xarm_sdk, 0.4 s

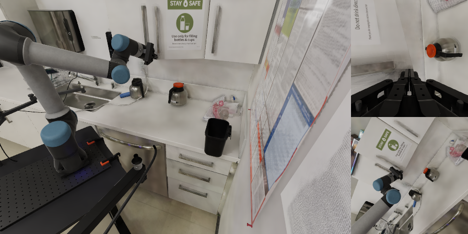R 622 48 495, 87 26 -43, -41 -12 -90, 1. Camera 15 -805 770, 55 60 -57, 74 -67 0
arm.set_servo_cartesian([622.5, 47.7, 494.6, -115.2, 0.0, -73.3])
arm.set_gripper_position(12)

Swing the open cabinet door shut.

arm.set_servo_cartesian([642.0, 74.1, 497.5, -115.2, 0.0, -74.1])
arm.set_gripper_position(0)
